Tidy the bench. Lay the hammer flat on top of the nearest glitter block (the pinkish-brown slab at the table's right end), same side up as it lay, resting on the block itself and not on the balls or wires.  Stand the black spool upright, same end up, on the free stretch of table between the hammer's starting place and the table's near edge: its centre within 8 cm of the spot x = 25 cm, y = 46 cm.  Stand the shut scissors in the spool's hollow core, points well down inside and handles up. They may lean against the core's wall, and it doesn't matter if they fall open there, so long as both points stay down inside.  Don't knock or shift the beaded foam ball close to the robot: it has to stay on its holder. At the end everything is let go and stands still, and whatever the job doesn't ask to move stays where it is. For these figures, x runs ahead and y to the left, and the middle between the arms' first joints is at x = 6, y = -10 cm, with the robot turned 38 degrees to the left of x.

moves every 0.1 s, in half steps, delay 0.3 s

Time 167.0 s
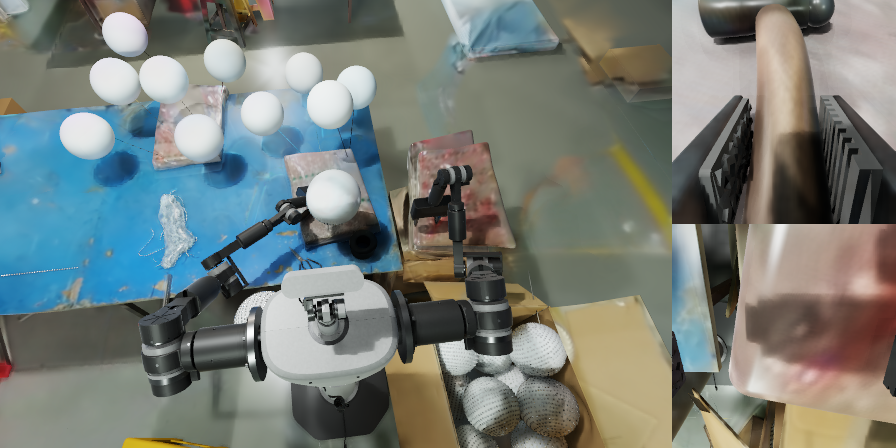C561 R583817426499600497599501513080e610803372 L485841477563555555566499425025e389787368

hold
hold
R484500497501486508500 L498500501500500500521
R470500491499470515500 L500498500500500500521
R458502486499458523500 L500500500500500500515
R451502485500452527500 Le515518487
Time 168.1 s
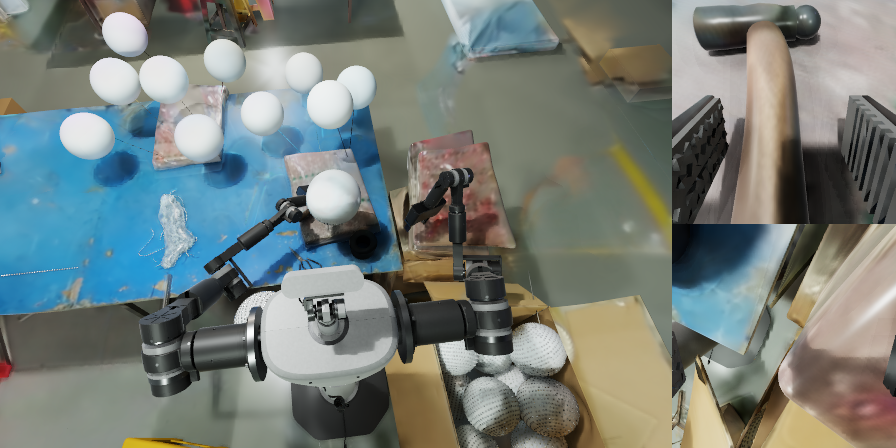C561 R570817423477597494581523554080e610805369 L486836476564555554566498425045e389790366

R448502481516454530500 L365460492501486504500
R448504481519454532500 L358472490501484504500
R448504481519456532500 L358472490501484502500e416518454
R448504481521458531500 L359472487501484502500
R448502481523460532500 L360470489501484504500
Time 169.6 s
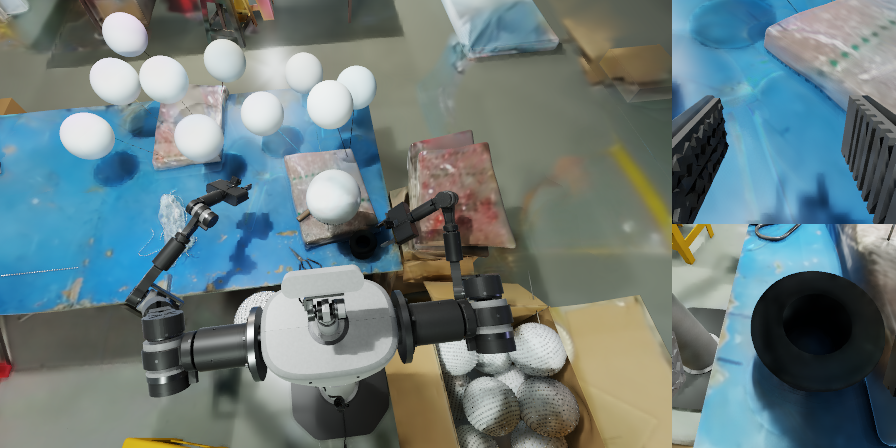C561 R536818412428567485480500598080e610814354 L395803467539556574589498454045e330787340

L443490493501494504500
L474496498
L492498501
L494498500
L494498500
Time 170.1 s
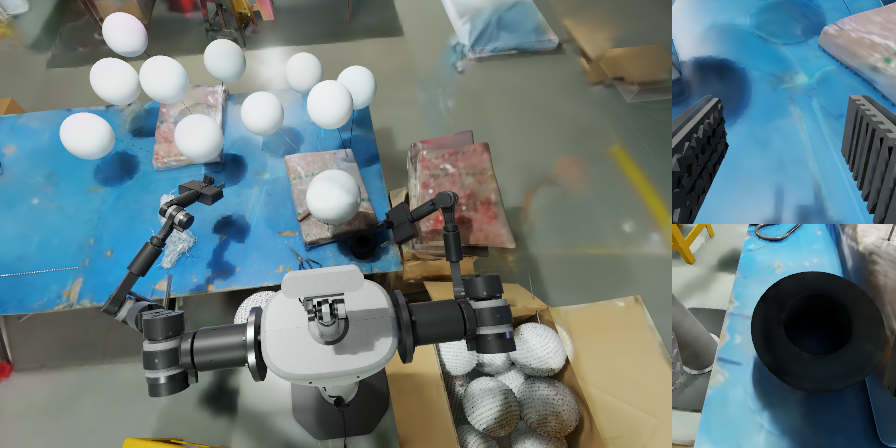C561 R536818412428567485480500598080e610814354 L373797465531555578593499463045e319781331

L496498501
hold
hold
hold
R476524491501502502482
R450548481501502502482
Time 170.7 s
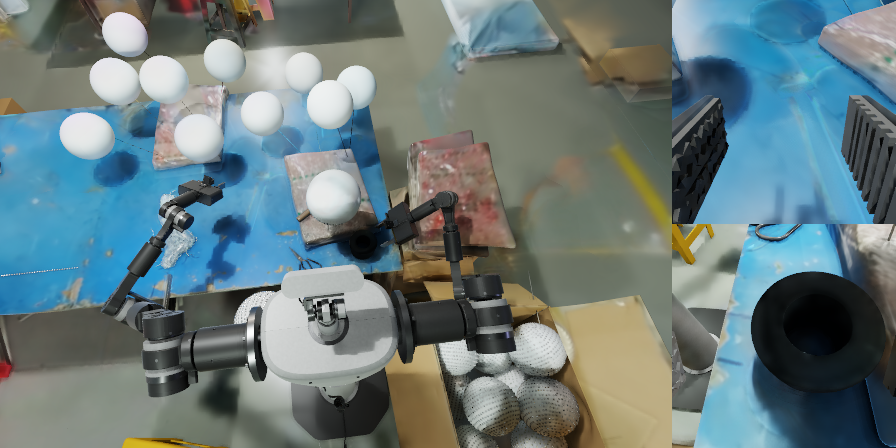C561 R536818412428567485480500598080e609815353 L372797465531555578593500463045e319781331

R431570470498498501492
R424580468
R448570477
R477556487
R492544494
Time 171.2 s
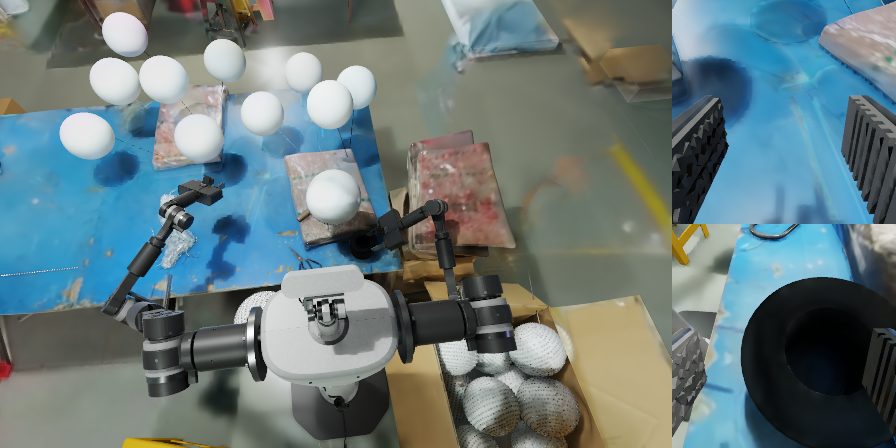C561 R525828409427567486481499598063e605818348 L372797465531555578593500463045e319781331

R494536496
R497518499
R500506500
hold
hold
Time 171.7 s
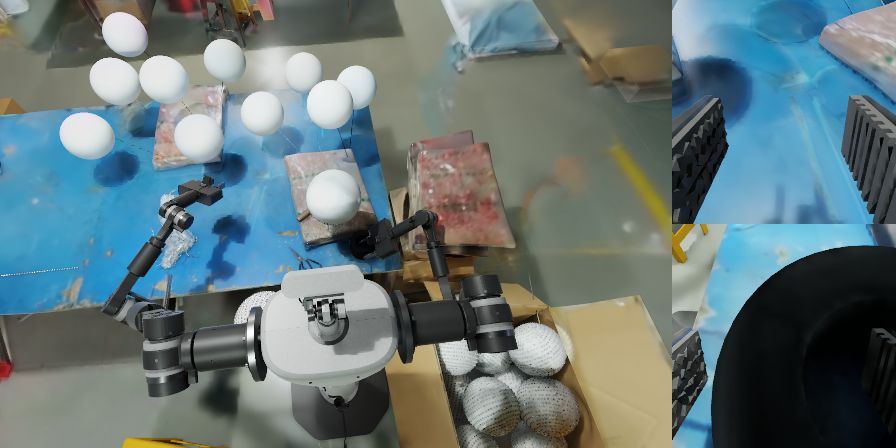C561 R520840406427567485480500598062e602821342 L372797465531555578593500463045e319781331

hold
R499500498500502500460
R500500500500502500460
R500500500500500500460
R500500500500500500464
R500500500500500500464
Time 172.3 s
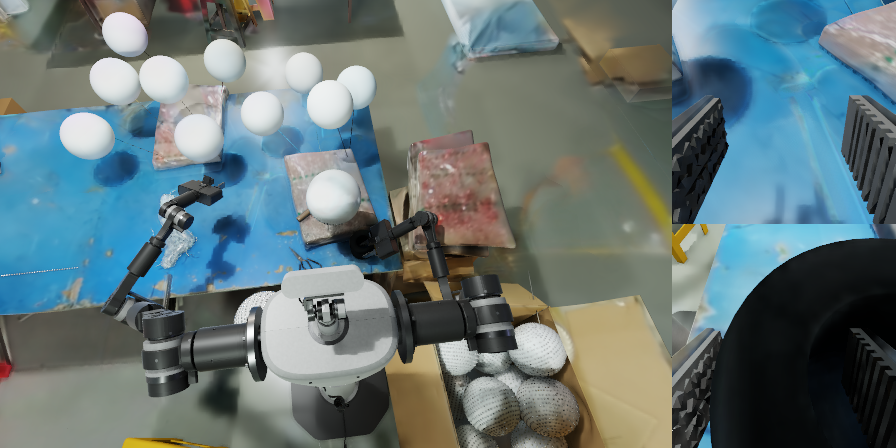C561 R520841406427567485480500598041e602821342 L372797465531555578593500463045e319781331

R500500500500500500464
R501472479
R504446454
R460450448504512499490
R419464451503524497490
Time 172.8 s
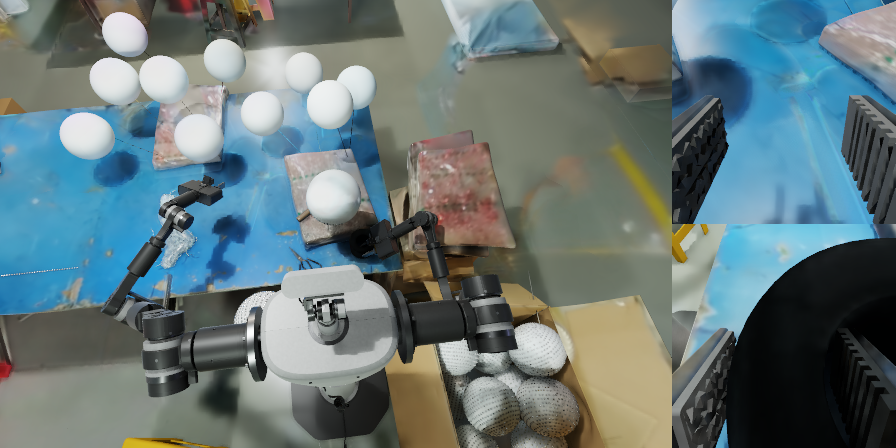C561 R520840405427567485481501598037e601821340 L372797465531555578593500463045e319781331

R386478453502526499490
R372490464502530499490
R367494466500530500490e472502478
R366490462501530502490e497496503
R377500464504528499490
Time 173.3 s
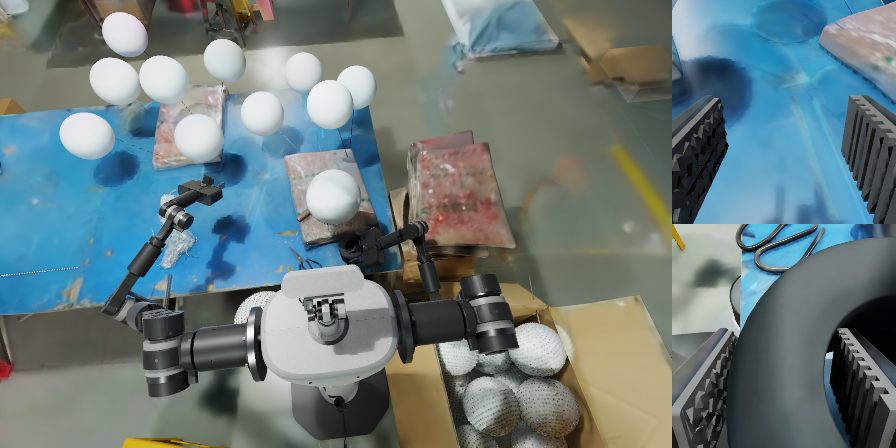C561 R504832395428570500500501600037e592824331 L372797465531555578593500463045e319781331

R372496462503528501490
R364490464502526506490
R361488468501524508490
R363492480500518506490e410478487
R362492488499512504490e421472522
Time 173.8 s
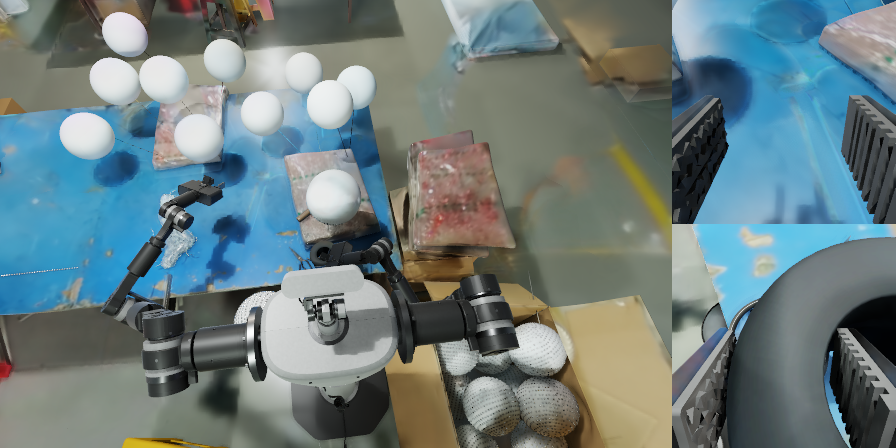C561 R471832388432570523531499595037e577824323 L372797465531555578593500463045e319781331

R366494510
R366492516
R368490528501494502490e429450584
R370492534501490502490e439442608
R376494547504488501490
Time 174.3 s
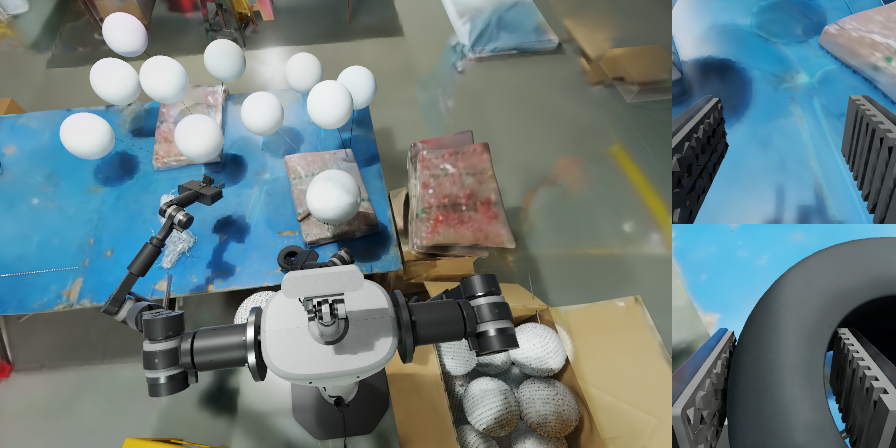C561 R438833387434568532544500590036e553817322 L372797465531555578593500463045e319781331

R375494543503488501490
R419512531502492499490e483416640
R473532532511494494490e498446583
R491530511
R499520503
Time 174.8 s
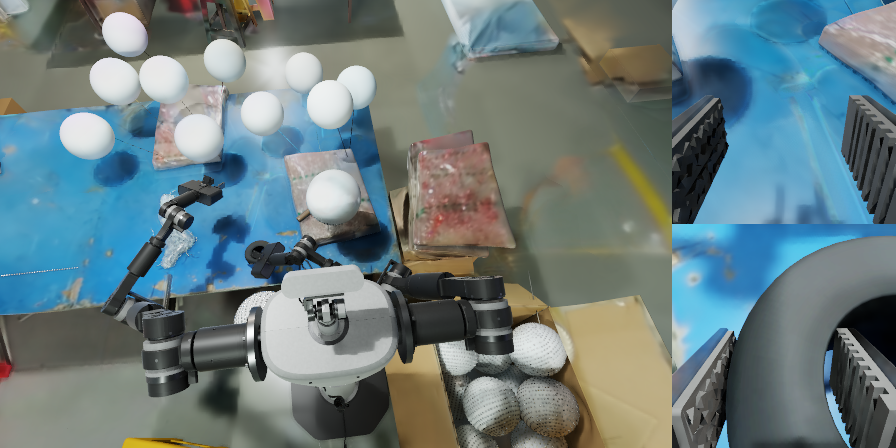C561 R406834394430567526537503593036e538801347 L372797465531555578593500463045e319781331

R498506501
hold
hold
hold
hold
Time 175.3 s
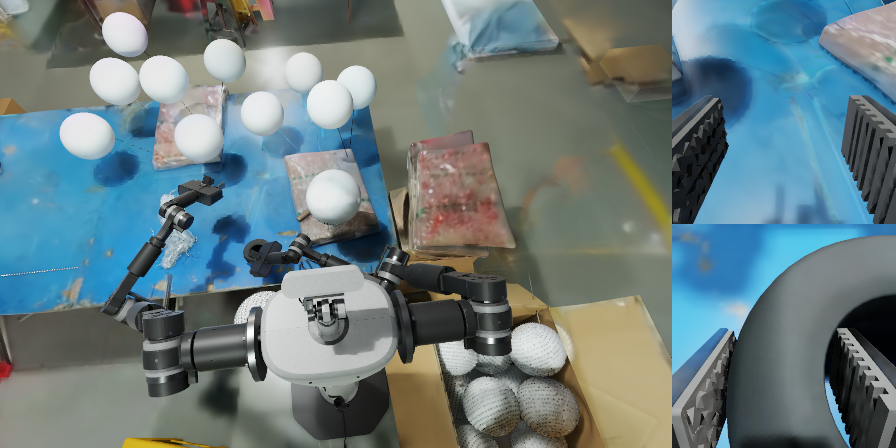C561 R404840397431567526536500593036e538795356 L372797465531555578593500463045e319781331

R500498500500500500522
R500500500500500500522
R500500500500500500517
hold
hold
hold
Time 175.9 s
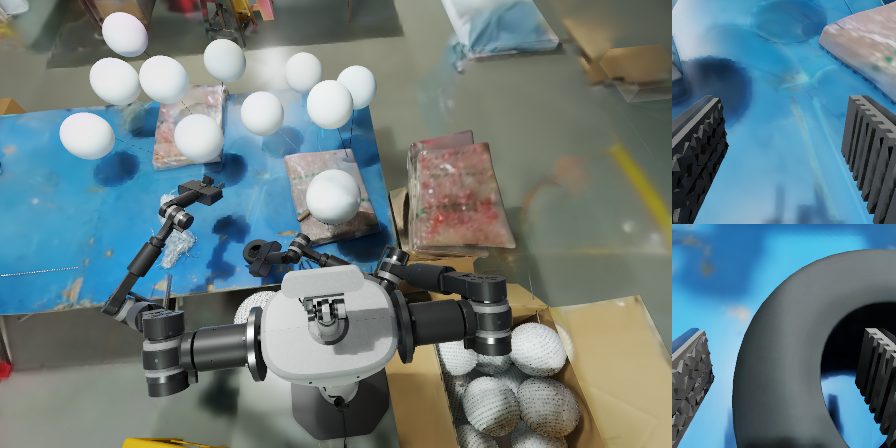C561 R403840397431567527536500593057e538795356 L372797465531555578593500463045e319781331

R500476500
R500450500
R516444499513488494500
R534450495527478485500
R553476493539468477500e543480562
R562496490546458472500e552476569
R570508494548454467500
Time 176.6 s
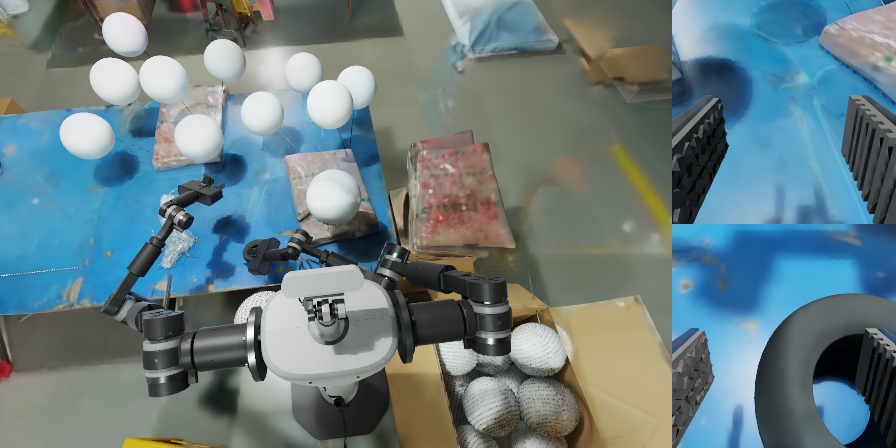C561 R405830396431568526530493595058e539793360 L372797465531555578593500463045e319781331

R570508494546456468500
R567504493544454469500
R567506493542452467500
R567506493542452467500
R568506490539452466500
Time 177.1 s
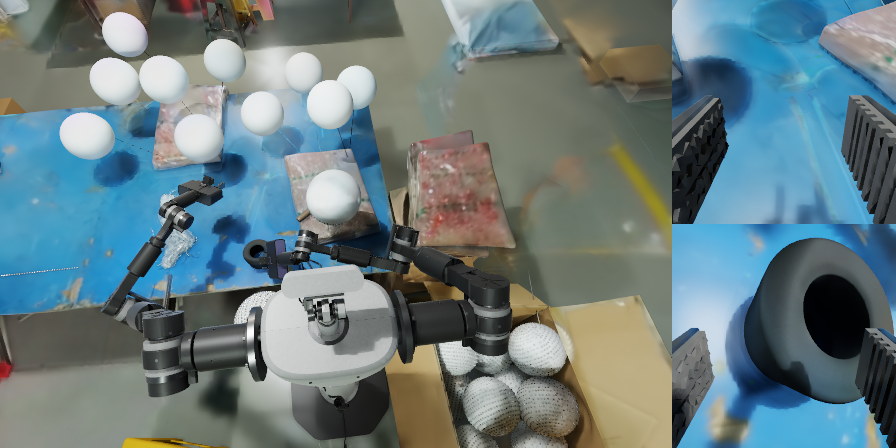C561 R421830392439574529485453587058e550788375 L372797465531555578593500463045e319781331

R568504490539452466500
R567502493538450467500e526460536
R566504491535448465500e525462532
R566506491533450466500
R566506491533448466500
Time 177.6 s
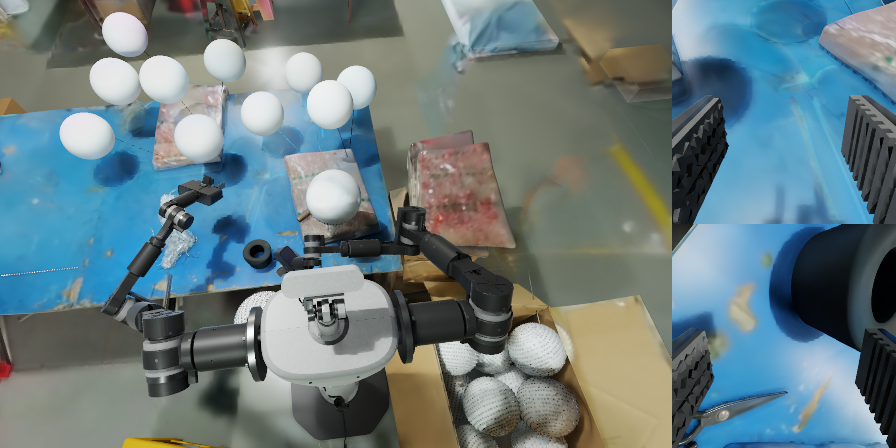C561 R439832388449580532435440547058e559776387 L372797465531555578593500463045e319781331

R566504491532448464500
R566504491531448465500
R566502489528446463500e513458521
R566504491526446464500e514464517
R566506489524446465500
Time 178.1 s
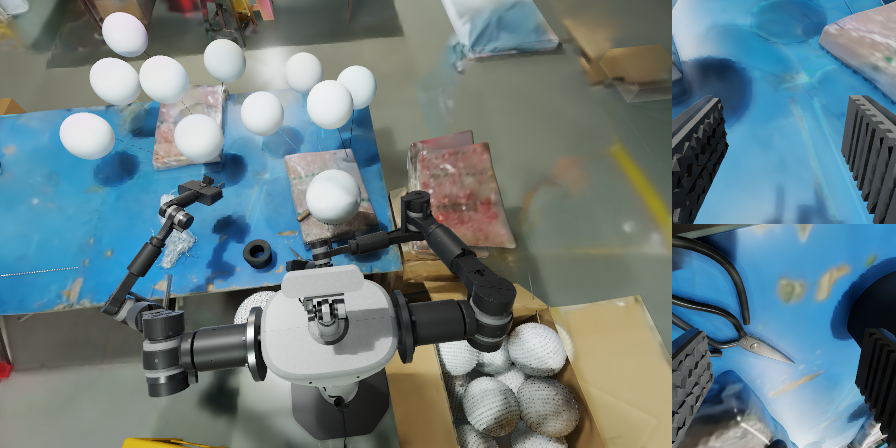C561 R456834384460585534409460491058e563764395 L372797465531555578593500463045e319781331

R556504492520454470500
R544502494515464476500
R525500498508482487500e503492503
R507498502e504508499
hold
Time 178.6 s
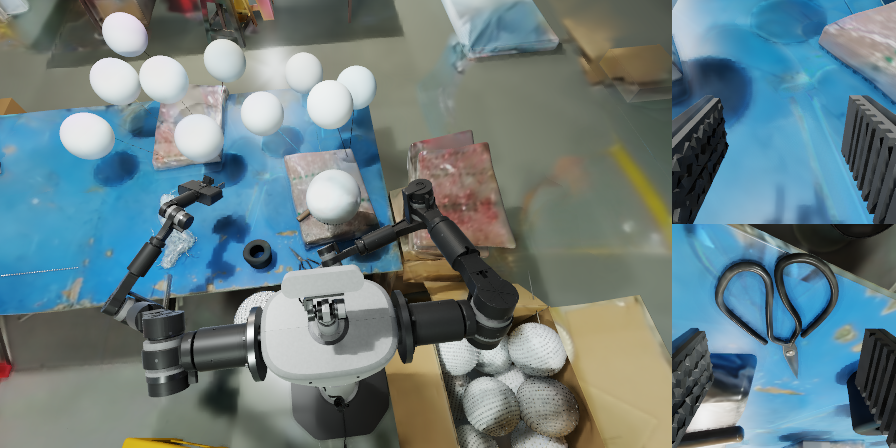C561 R472835381470588536418495444058e565753400 L372797465531555578593500463045e319781331

hold
hold
hold
R489516512500500500481
R478532524500498500481
R469548535500498500492
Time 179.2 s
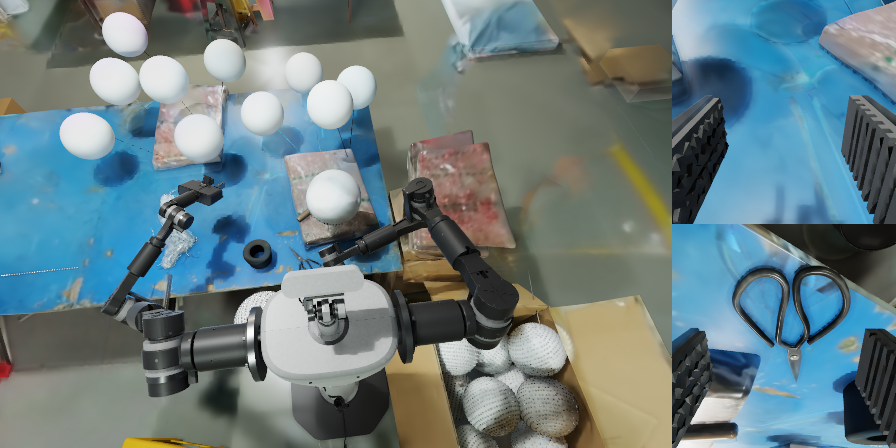C561 R474835381471588537420499440058e565753400 L372797465531555578593500463045e319781331

R466556543499498498500e494548483
R473556534e498554480
R481554519
R492544507
R496534501
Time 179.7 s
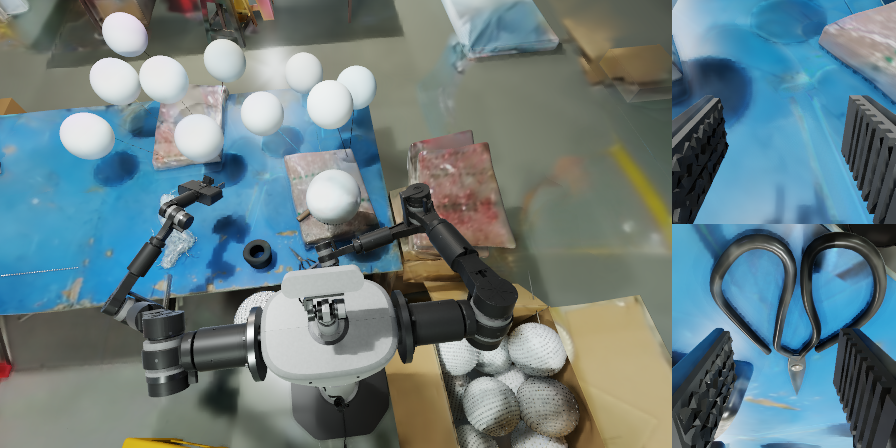C561 R468845390471588537422501438039e565759398 L372797465531555578593500463045e319781331

R500518500e506524492
R500506500e507516496
hold
hold
hold
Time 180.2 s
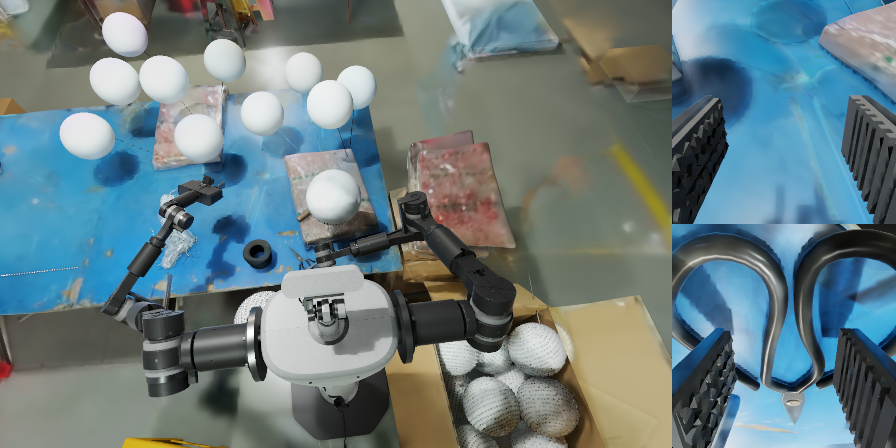C561 R465853391471588536422500438039e564766395 L372797465531555578593500463045e319781331

R500502500
R499504498
R500504500
R500506500e509518495
R500506500e510522492
R501508497
R502506499
R500504500
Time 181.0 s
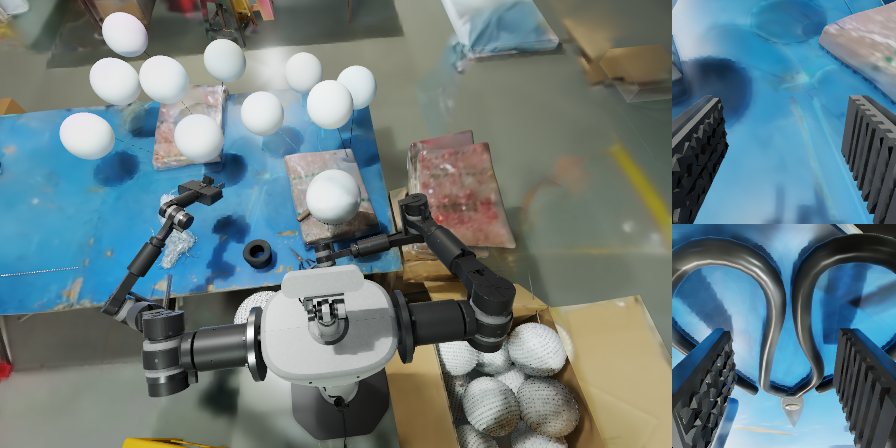C561 R465854391471588536422500438039e565768394 L372797465531555578593500463045e319781331

R500504500
R500506500e508518493
R500506500e510522491
R500500500
R500500500
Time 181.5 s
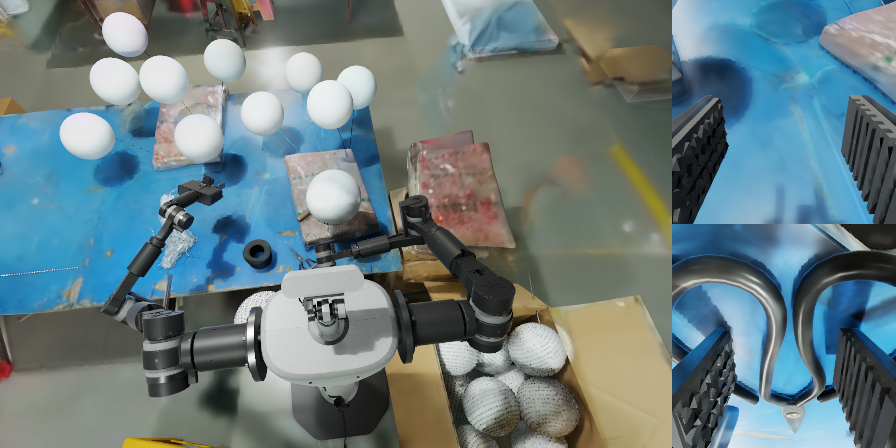C561 R465855391471588536422500438039e565770393 L372797465531555578593500463045e319781331

hold
hold
R500502500500500500461
R500502500500500500461
R500500500500500500477
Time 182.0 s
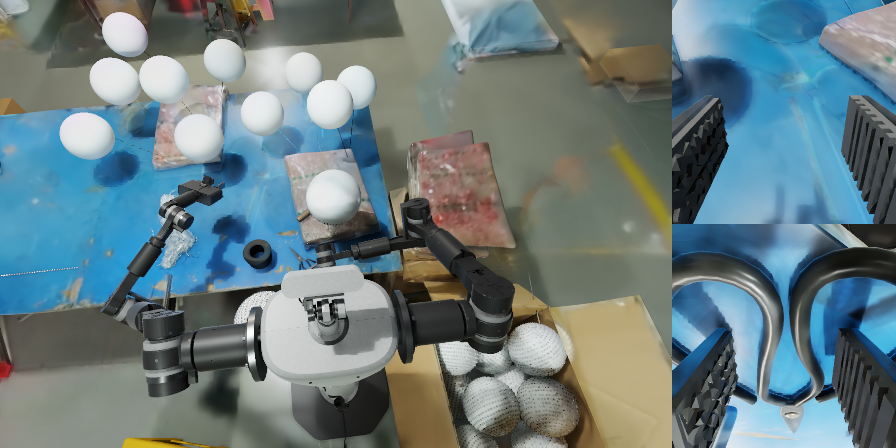C561 R465855391471588536422500438038e566772392 L372797465531555578593500463045e319781331

R500500500500500500481
R500500500500500500481
R500500500500500500481
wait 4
R500466500
R500432500501502502490
R482418504496520520490
R468418506491538537490
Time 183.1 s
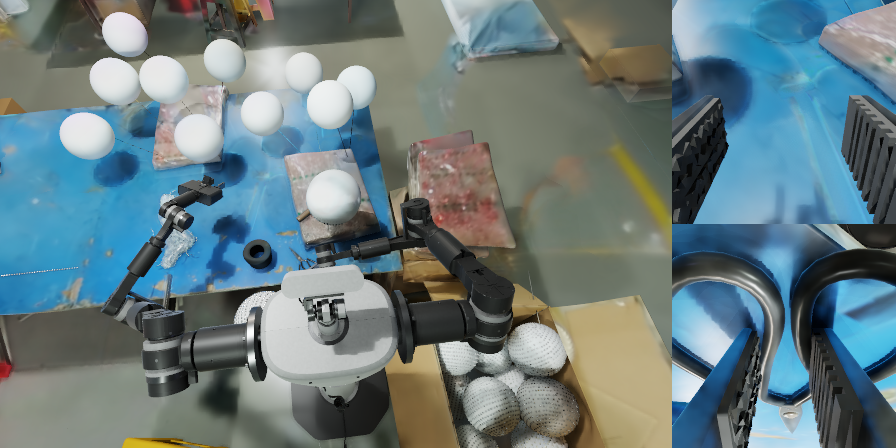C561 R465854390471589536422499438020e566773392 L372797465531555578593500463045e319781331

R467436502488544542490e520544483
R466452500486546542490e516558472
R467462496483544544490
R467460496483542544490
R468462498479540545490
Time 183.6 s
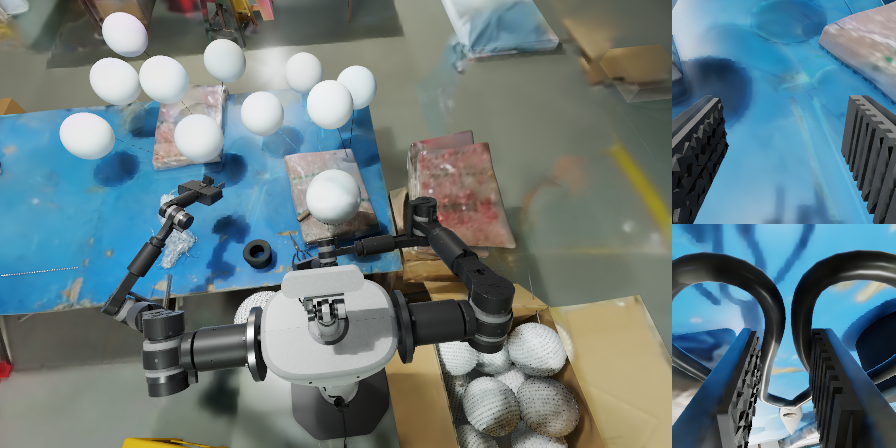C561 R459836392460582541411475462020e569774392 L372797465531555578593500463045e319781331

R465462497477538545490
R468462500475538546490
R467460496475536546490
R468462498473534547490
R465462497471532547490
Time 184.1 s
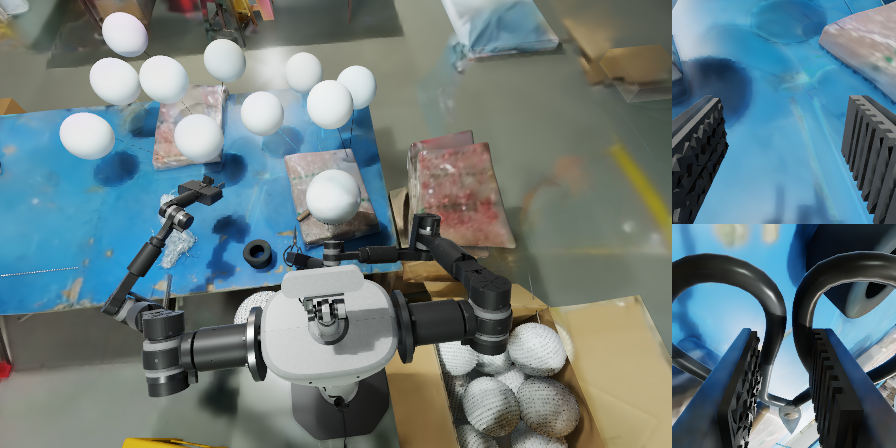C561 R450825392445570545423436505020e572788383 L372797465531555578593500463045e319781331

R468462498469530548490
R467462496467530549490
R468462498465528547490
R465462497463524548490e488538443
R466462499464522550490e488534445
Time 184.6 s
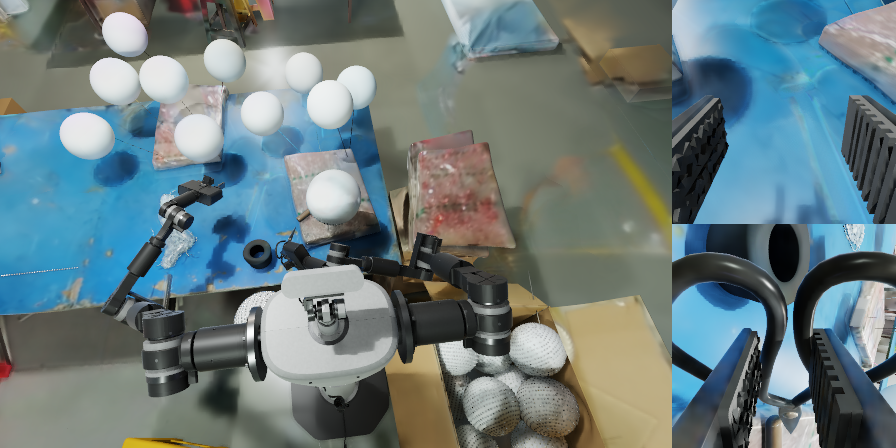C561 R441814393432555549464417543019e572802370 L372797465531555578593500463045e319781331

R468460498463520548490
R468464500461518547490
R468464500459516549490
R471470501459514549490
R473476500459512547490e483520442
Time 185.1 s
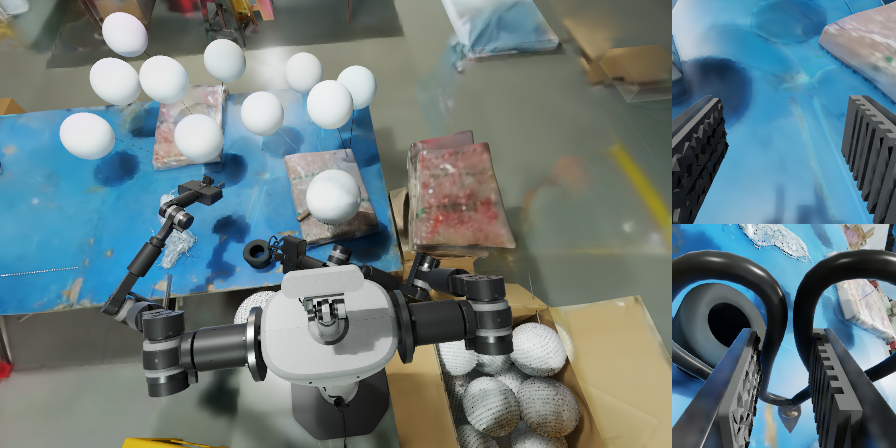C561 R432803393421537549512432572019e568811354 L372797465531555578593500463045e319781331

R476484504457510548490e488516449
R480492504457510548490
R487502506464506537490
R490504503470502531490e500506481
R495500504486502515490
